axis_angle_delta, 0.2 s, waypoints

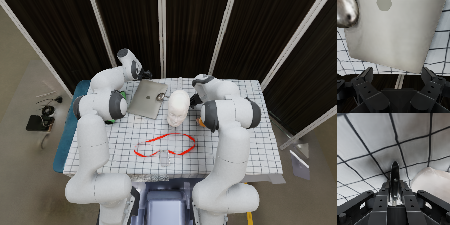R 620 -118 29, 4 61 -79, -96 24 14, 15. L 783 194 90, 22 -26 -94, 10 97 -24, 85. Camera -116 -35 1184, 50 3 -86, 6 -100 0

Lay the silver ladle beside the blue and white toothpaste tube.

right position: 1.2 -1.3 3.1; rotation: 0.96 0.27 0.03 0.3; gripper: 0.0
left position: 2.0 -1.0 -1.0; rotation: 0.79 -0.52 -0.33 4.4
